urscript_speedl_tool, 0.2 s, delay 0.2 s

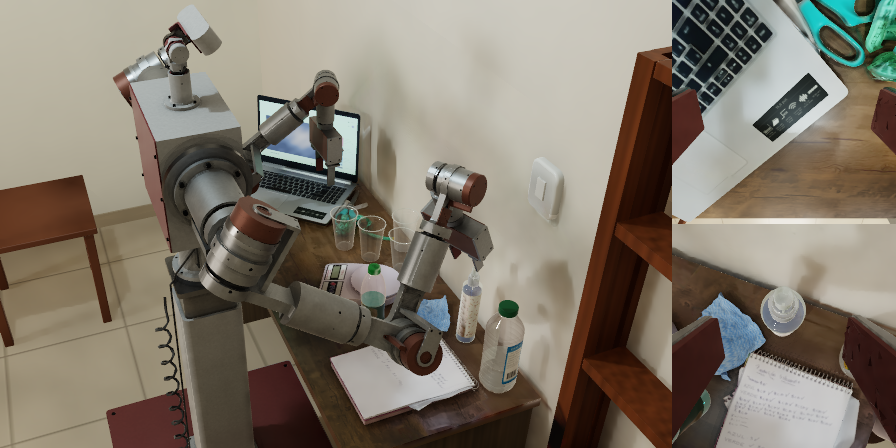R 300 1072 1426, 32 90 29, 67 -1 -74, 58. L -33 1195 2011, -1 100 -1, 38 0 -93, 84. Camera 1335, 0 56 83, 100 0 0

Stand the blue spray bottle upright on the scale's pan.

speedl(in_tool([0.002, 0.002, 0.076, 0.00, 0.01, 0.00]), a=5) # right
rq_move(80) # right
speedl(in_tool([0.000, 0.000, 0.000, 0.00, 0.00, 0.00]), a=5) # left
rq_move(0) # left
